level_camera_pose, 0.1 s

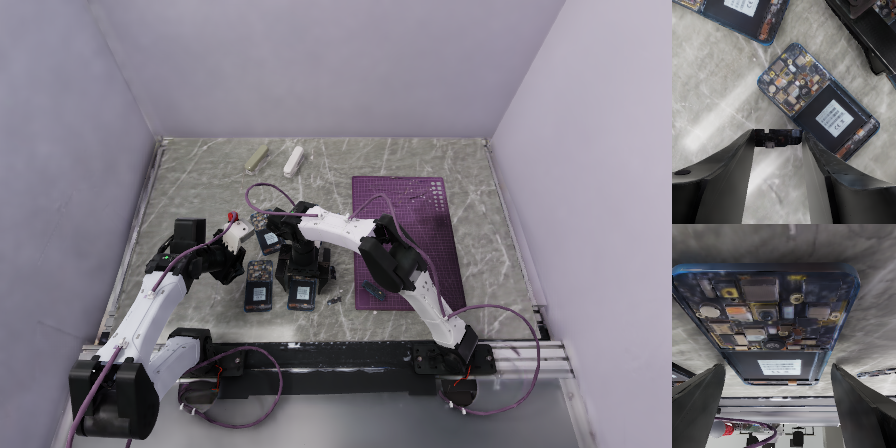R -65 942 372, -1 98 -19, 100 -1 -7, 86. L -231 859 399, 47 73 49, 72 0 -69, 40. Camera 954, 2 85 52, 100 -3 0
R484736343499598481600499493086 L442715350547573549572500431040

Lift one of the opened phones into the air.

L442715350547573549572500431035
